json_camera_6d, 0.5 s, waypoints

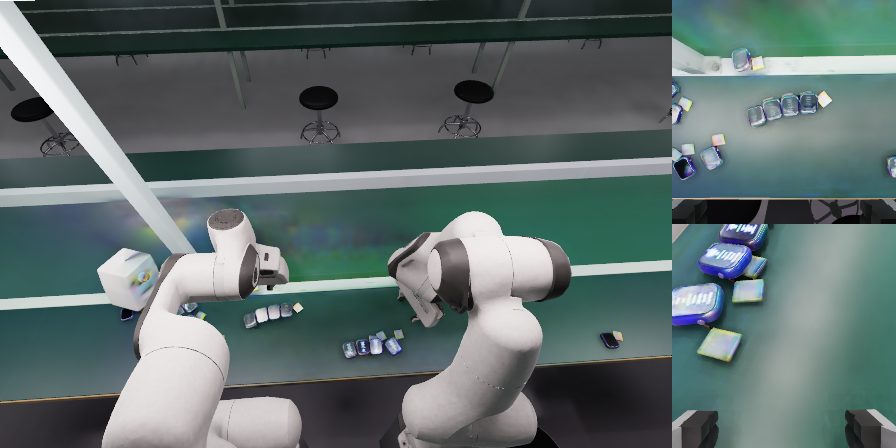R 241 283 1134, -33 73 60, -41 -68 60, 68. L -221 166 888, -1 63 78, 100 -3 4, 78. Camera 1107, -1 -63 -78
{"right": {"position": [0.241, 0.283, 1.134], "rotation": [-0.850, 0.048, -0.524, -0.410, -0.685, 0.602], "gripper": 0.068}, "left": {"position": [-0.221, 0.166, 0.888], "rotation": [-0.053, -0.779, 0.625, 0.999, -0.035, 0.042], "gripper": 0.078}}

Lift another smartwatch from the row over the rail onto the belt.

{"right": {"position": [0.220, 0.329, 1.078], "rotation": [-0.841, 0.089, -0.533, -0.442, -0.681, 0.583], "gripper": 0.068}, "left": {"position": [-0.221, 0.166, 0.888], "rotation": [-0.053, -0.779, 0.625, 0.999, -0.035, 0.042], "gripper": 0.078}}
